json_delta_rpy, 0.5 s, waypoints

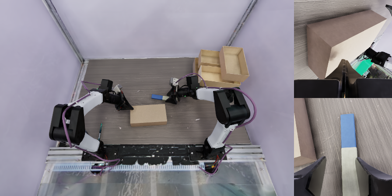R 344 -102 49, 17 89 -42, 97 -22 -10, 52. L 256 130 85, 13 -71 -69, 27 -64 72, 0. Camera -113 16 856, 49 2 -87, 0 -100 -3

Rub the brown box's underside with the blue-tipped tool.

{"right": {"position": {"x": 10.6, "y": 1.2, "z": 3.0}, "rotation": {"roll": 1.5, "pitch": -5.2, "yaw": 1.9}, "grip": 0.67}, "left": {"position": {"x": 11.5, "y": -5.1, "z": 6.9}, "rotation": {"roll": 0.1, "pitch": -4.4, "yaw": -2.4}}}
